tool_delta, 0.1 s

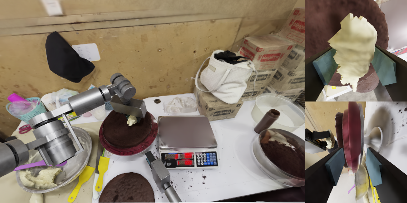R -24 697 324, -49 9 87, 5 100 -7, 36. L -104 587 482, 9 98 17, 95 -4 -32, 53. Base. Camera 837, -1 70 72, 100 1 0

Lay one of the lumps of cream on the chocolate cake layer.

R500500500500500500499 L501501500500500500497 B500500500
